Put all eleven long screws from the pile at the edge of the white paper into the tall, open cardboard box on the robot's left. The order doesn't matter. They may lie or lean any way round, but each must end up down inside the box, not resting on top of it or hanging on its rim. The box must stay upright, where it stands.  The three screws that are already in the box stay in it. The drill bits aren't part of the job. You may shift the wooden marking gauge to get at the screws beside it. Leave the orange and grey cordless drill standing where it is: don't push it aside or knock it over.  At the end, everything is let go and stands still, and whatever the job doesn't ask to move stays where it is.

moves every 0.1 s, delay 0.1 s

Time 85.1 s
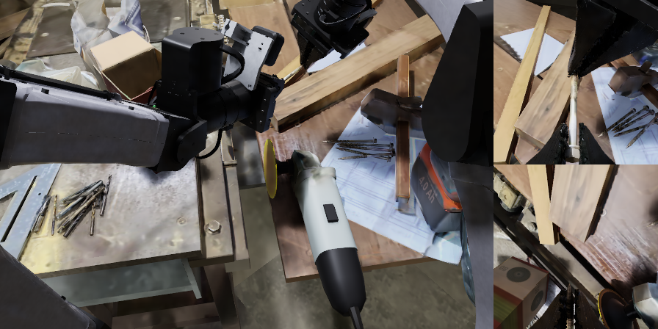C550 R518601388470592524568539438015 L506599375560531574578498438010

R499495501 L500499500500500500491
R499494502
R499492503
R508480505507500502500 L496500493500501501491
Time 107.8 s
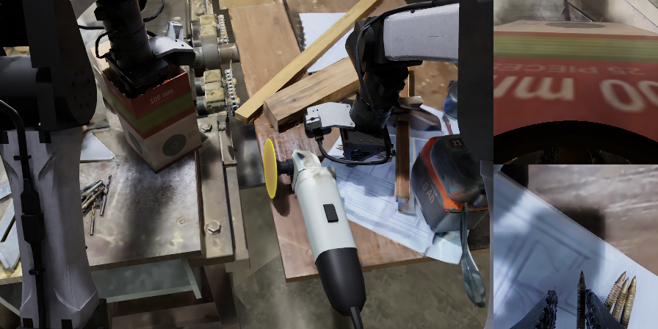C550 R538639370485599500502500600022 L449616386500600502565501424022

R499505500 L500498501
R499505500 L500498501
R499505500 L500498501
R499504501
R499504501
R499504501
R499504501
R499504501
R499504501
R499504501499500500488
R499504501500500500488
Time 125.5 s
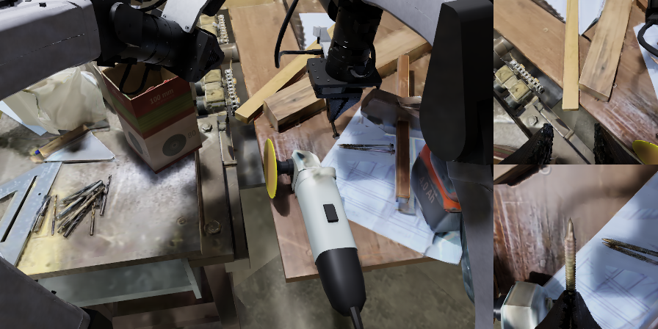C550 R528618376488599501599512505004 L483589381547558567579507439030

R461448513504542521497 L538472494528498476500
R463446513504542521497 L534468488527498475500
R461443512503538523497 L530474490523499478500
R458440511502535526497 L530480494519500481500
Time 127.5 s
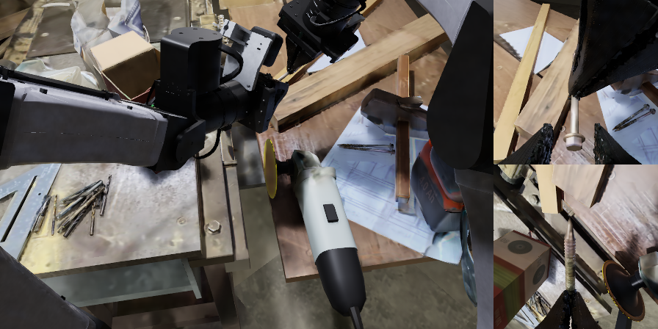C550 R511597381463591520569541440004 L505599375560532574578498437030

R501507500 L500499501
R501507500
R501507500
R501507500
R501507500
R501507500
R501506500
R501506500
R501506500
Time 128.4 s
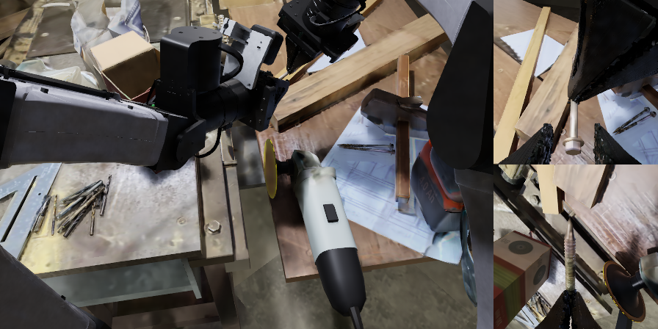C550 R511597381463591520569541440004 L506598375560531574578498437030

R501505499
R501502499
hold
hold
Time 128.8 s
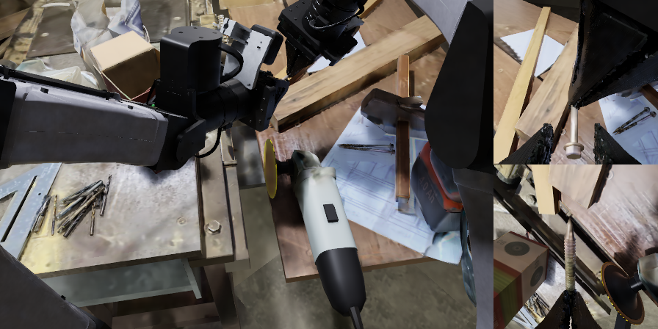C550 R511599381463591519569540439004 L506598375560531574578498437030

hold
R500500500 L500500500500500500470
R500501500 L500500500500500500470
R500501500500500500514 L500500500500500500487
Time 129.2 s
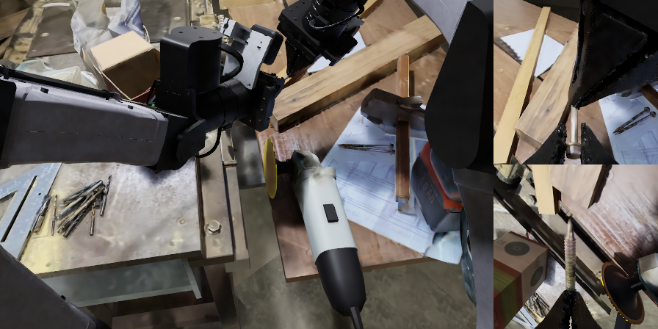C550 R511599381463591519569540439004 L506598375560531574578498437011

R501501500500500500511 L499500501500500500490
R501501500500500500508 L499500501500500500490
R500500500 L500500500500500500490
hold
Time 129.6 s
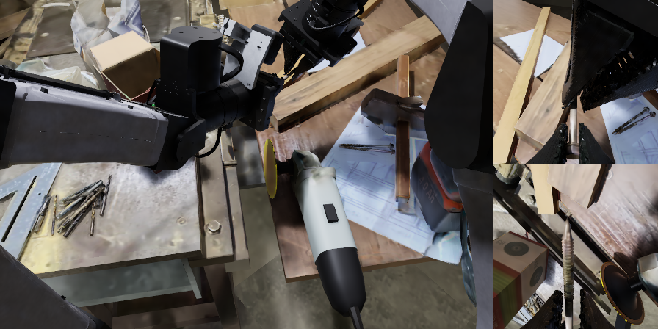C550 R511599381463591518569540439015 L506598375560531574578498437010

hold
R510487504504500501500 L495501493499501501490
R521474507508500503500 L491502487499502502490
R518475506508499502500 L480512474493502506490
R515475504507499502500 L469523463486502511490
R512482497509487495500 L461531466473501521490
R515488493511476489500 L459537474462500528490
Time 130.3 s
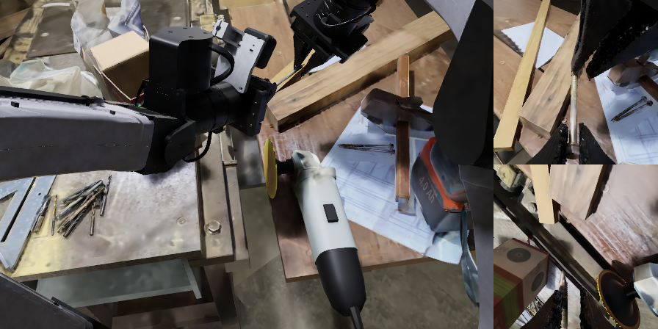C550 R515599383463591520568542440015 L501598371558537573578499438010

R521496490511469483500 L463524476458502530490
R526503486509466479500 L463510473459504529490
R529509484506464478500 L456505461460505528490
R530513481503463477500 L450500453460506528490
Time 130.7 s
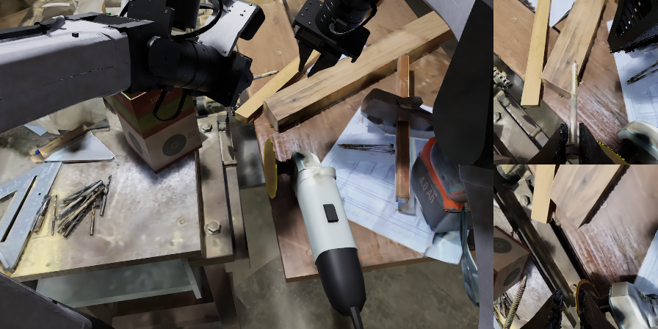C550 R518601383468593521586537465015 L493593373546566560579500439010

R530513480501462478500 L443493450463506526490
R531516480499461479500 L439485451466507524490
R530517479496460479500 L436484460474507521490
R530519479495460480500 L435484470481507518490
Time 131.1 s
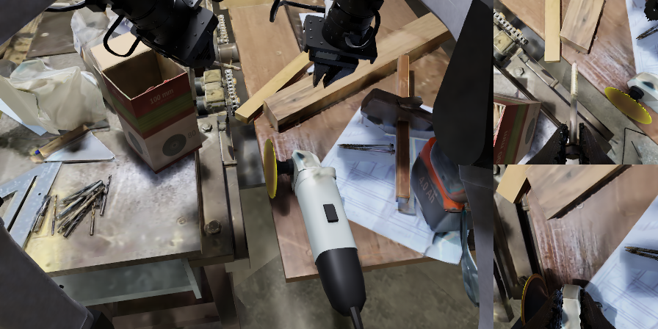C550 R524604380479596516598521500015 L478581370532584543578503437010

R530520479492460481500 L435490481487507516490
R530521478491460481500 L435493491491507515490
R531520478489460482500 L435503492488506514490
R531517478489459483500 L436510490485504513490
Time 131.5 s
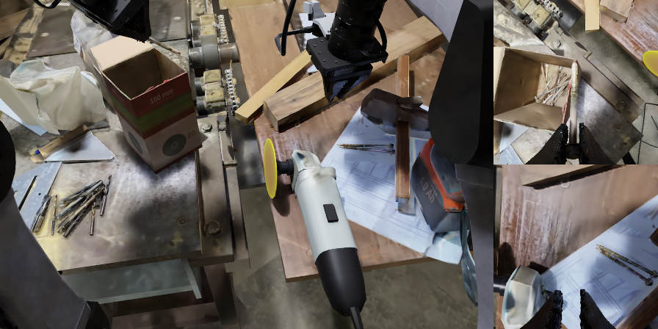C550 R530609378490599509593506536015 L457572373519589541577512437010

R530515476487459484500 L455533496478505512490
R530515475485459485500 L474552502472507512490
R530516480486459485500 L493565507471509510490
R531517485487459485500 L502569508472509509490
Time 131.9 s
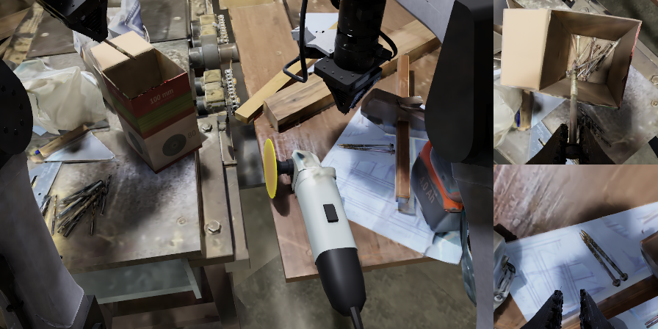C550 R535613375501600502573498568015 L442579380509595531574514435010

R531523495491461485500 L508561505478508509490
R531528505495464486500 L510552507484507509490
R529531528506469486500 L512547504487506507490
R527532549517474487500 L512545505490506506490
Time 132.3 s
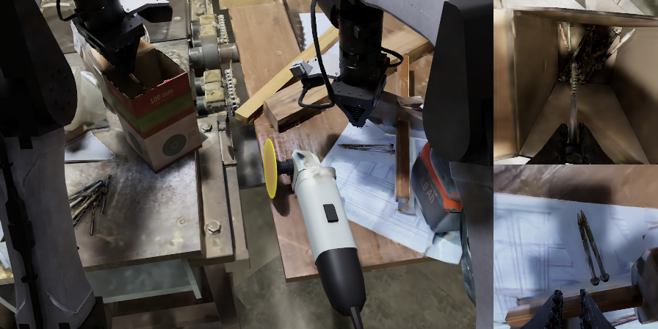C550 R541620375513599499544495590015 L445599387503599512569507428010

R523529525508480491500 L509541508495504503490
R519526494495485494500 L508538511499503501490
R514513485492491496500 L505536493494502500490
R510504488494494497500 L503535476487501500490
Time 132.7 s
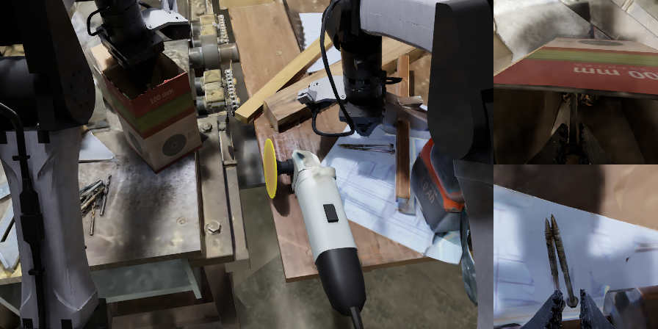C550 R546631379519598505526490596015 L448608393501599514566510425010

R508498495497497498500 L503527472486501500490
R508496497498498498500 L503517476488501500490
R508496497498499498500 L503512480490501500490
R508496497 L502511480490501500490
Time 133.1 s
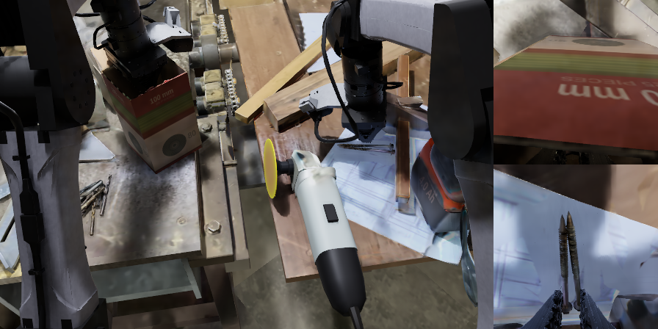C550 R546632378519598504522492597015 L448613391500599510566508425010

R507496497 L502511480490501500490
R505496497 L502511481491501500490
R502496496 L502511481491501501490
R501497496 L501508483492501501490
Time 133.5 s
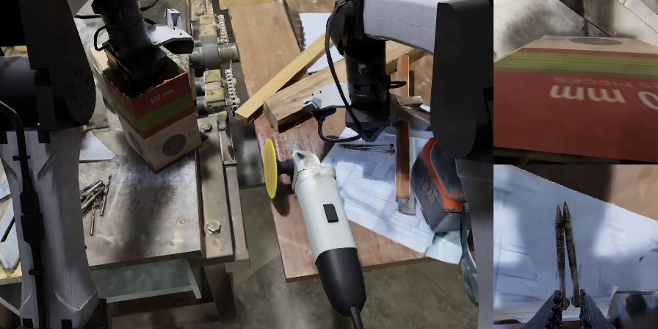C550 R548632378520598503522492597015 L449614390500600508565506425010

R501497497 L500504488494501500490
R500497498 L499502492496500500490
R499497499 L499502495
R499497501 L499502497
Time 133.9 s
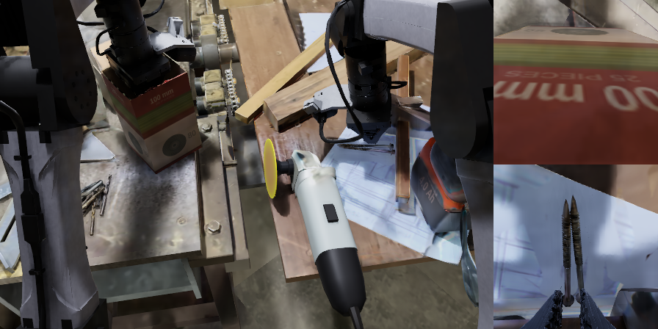C550 R548632377521598501522494597015 L449615387500600504565503424010

R499497502 L499501499
R499497502
R499498502
hold
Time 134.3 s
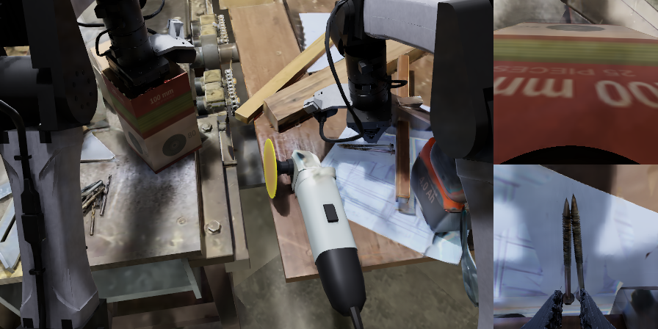C550 R548631377521598501522494597015 L449615387500600502565502424010

hold
hold
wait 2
R500508497498500500506 L500499501500500500514
R501516494495500499506 L500500501500500500513
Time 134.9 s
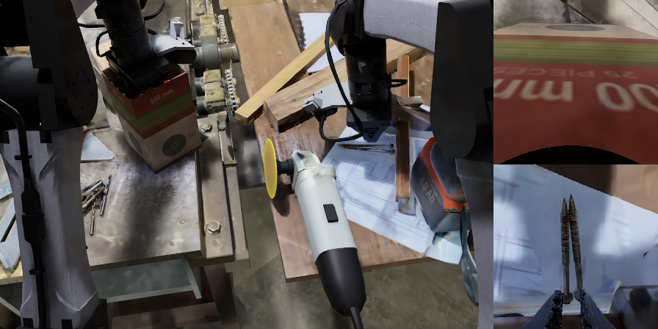C550 R548631377521598502522494597016 L449616387500600502565501424011

R501521493494500499496 L500499501501500500511
R501525492493500499493 L500498502
R501527491493500499500 L500498502
R501526491493500499500 L500498502
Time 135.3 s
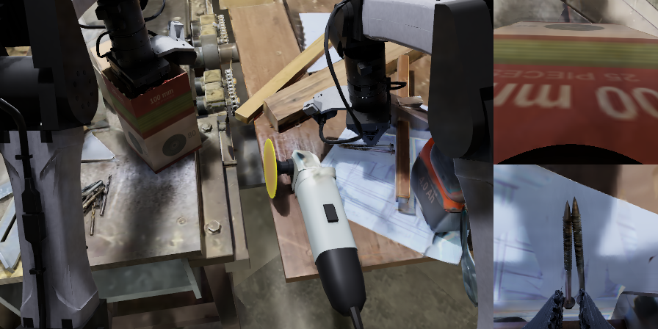C550 R548633377521598500522495597014 L449616386500600501565501424022

R501522492494500499500 L500498501
R501522492494500499500 L500498502
R501519493495500499500 L500498501
R501517493495500499500 L500498501
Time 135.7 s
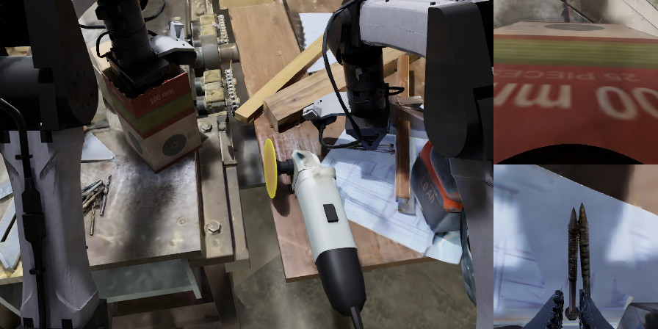C550 R549636376522598498522498598014 L449616386500600501565501424022

R501516494496500499500 L500498501
R501515494496500499500 L500498501
R501515494496500499500 L500498501
R501515494496500499500 L500498502
R501514494496500499500 L500497502
